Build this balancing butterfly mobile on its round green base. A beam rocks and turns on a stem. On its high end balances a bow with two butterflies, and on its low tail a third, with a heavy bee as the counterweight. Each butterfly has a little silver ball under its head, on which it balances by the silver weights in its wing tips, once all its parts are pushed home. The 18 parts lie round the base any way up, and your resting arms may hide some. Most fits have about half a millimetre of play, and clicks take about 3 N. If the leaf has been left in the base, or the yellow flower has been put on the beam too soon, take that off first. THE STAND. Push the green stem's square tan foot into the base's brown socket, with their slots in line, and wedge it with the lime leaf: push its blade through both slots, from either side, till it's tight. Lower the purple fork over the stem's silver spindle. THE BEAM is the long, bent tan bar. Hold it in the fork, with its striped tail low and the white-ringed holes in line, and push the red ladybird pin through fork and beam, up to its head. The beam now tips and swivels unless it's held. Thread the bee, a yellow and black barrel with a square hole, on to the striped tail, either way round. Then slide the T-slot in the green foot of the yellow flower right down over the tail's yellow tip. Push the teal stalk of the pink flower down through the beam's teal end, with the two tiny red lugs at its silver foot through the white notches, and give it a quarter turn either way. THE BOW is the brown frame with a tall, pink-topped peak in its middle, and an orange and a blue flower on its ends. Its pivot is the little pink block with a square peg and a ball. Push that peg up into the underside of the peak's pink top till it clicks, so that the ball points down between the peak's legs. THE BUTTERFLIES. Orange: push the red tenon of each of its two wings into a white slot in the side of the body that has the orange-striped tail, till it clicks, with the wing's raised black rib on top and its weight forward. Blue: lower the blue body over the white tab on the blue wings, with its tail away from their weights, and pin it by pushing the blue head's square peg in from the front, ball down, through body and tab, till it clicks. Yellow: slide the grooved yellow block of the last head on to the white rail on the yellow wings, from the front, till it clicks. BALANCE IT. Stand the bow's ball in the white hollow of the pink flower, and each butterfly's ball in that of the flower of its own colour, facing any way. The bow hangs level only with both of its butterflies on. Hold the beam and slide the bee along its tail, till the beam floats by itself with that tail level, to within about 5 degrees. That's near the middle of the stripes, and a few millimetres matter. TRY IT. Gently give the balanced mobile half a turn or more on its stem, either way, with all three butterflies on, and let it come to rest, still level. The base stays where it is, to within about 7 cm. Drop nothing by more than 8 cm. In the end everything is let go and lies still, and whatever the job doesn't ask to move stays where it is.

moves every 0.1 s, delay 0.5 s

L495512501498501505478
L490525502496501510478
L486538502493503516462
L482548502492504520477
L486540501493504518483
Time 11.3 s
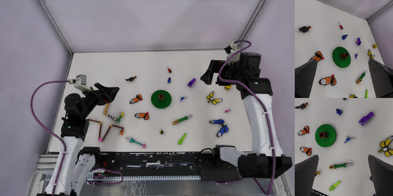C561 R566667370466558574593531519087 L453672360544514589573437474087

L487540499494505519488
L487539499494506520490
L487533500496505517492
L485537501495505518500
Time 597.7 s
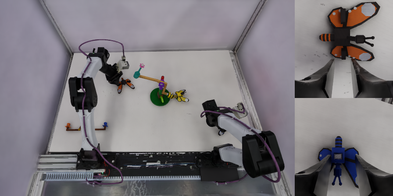C561 R603731337577559524531497405042 L448731408550586511534492406027

R499499507503500502500 L502512498
R499499506503500502500 L501510499
R499499505 L501507499
R499499503 L500503499
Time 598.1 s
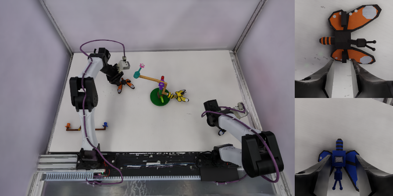C561 R603731338577559525532498405042 L449732409550586511534493406027

R500499502
hold
hold
L500498500
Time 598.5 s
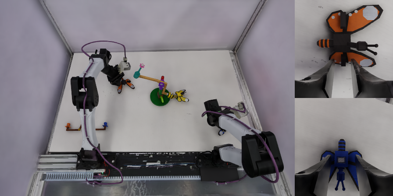C561 R603731339576559526533500405042 L449735408550586509534490407027

L500498500
L500498500
hold
L500498500
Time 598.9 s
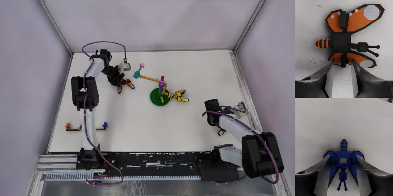C561 R603731340576560527533501405042 L449736408549586509535490407027

L500498500
L500498500
L500497501
L500497501
L500497501
L500497501
L500497501
L500497501
R500499500500500500460 L500497501501500500473
R500499500500500500460 L500497501501500500473
R500499500500500500469 L500498501501500500482
R500500500500500500480 L500498501501500500493
R500500500500500500480 L500497501501500500493
R500500500500500500480 L500498501501500500493
L500498501
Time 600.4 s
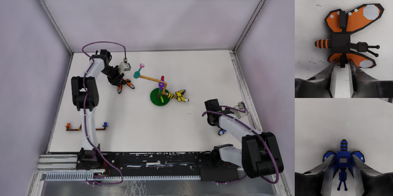C561 R603731340576560527533501405020 L449736408549587509535490407007

L500498501
L500498501
L500498500
L500498500
L500498500
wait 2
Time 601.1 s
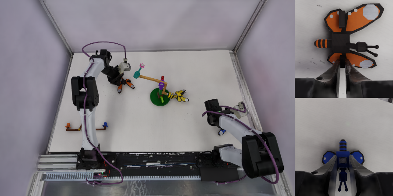C561 R603731340576560527533501405020 L449736408549586509535490407008

hold
hold
hold
R500490500 L500486499
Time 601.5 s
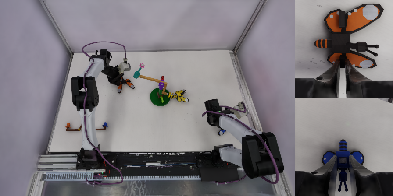C561 R603731340576560527533501405020 L449735408549586510535491407008

R500480500 L500473498499499500493
R494468505502496500490 L500472495500491500493
R487460512503492500490 L501474494501484499493
R487468510502492500490 L501483494500484499493
R482471512501488500490 L502493495500481499494
R480472514501486500490 L502501499500479499494
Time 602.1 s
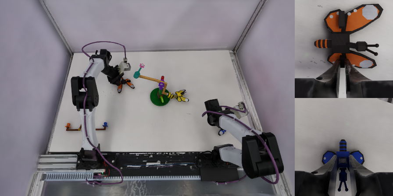C561 R603729339576559527533501405020 L449733408549587510535491407007

R480474515501487500490 L502507496499480499493
R477469520504485500490 L502503498500478499493
R476468521504485500490 L502497503502477499493
R478473518504486500490 L501497504503479499493
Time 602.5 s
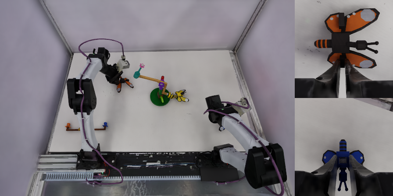C561 R600719343573558535539506408020 L449727404547586517548491413007

R476469521505485500490 L501497503503478499493
R475467522505484500490 L501499502503477499493
R476470521505485500490 L501500502502479499493
R474466524506484501490 L502499503502478499493
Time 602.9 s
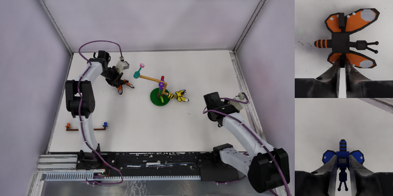C561 R594710348568557546550510414020 L450728400543587523563489423007

R472464525507484501490 L501498504503477499493
R474467525507485502490 L500499503502479500493
R471463527509484502490 L500499502502478500493
R470463528509483502490 L500498503503476500493
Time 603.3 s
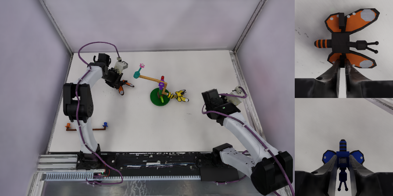C561 R588703353562555556561512422020 L450728397538587530576489436008

R472466526509484502490 L500500503503478499493
R469462528510483503490 L499499501503477499493
R468460529510482503490 L499498503503476499493
R469463527509484503490 L499499504503478500493
